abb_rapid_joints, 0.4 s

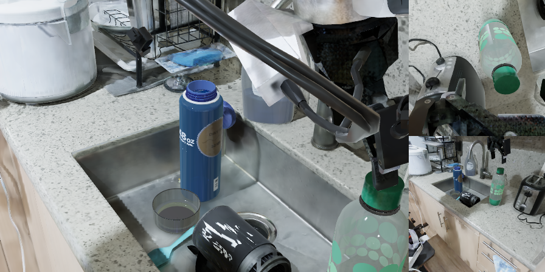R joints -19 17 -16 -87 8 119 -14, 606 -384 303, 24 -11 -97, 41 91 0, 88. Camera 235 -638 597, 48 69 -54, 82 -57 0
MoveAbsJ [-19.2,17.0,-16.3,-87.1,8.1,118.7,-14.3], vmax, fine, tool0;
g_MoveTo 88.2;

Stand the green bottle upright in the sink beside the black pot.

MoveAbsJ [-19.0,17.6,-16.3,-86.3,8.0,118.7,-13.4], vmax, fine, tool0;
g_MoveTo 68.4;
